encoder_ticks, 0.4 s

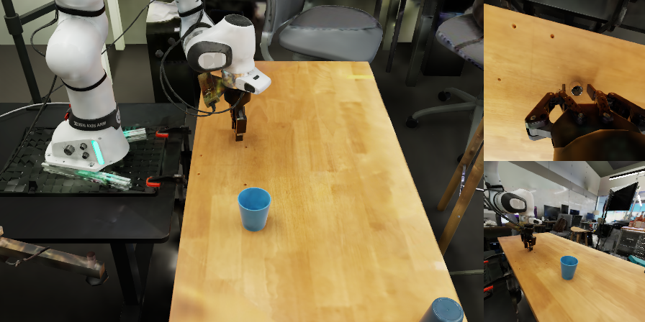R joints 3 8 9 -159 -3 166 1, 369 86 28, -1 1 -100, -22 97 1, 55. Camera 426 -1079 883, -3 77 -64, 100 4 0
2078,2137,2154,243,2018,3938,2065,55

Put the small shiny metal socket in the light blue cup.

2097,2140,2137,242,1993,3958,2098,55
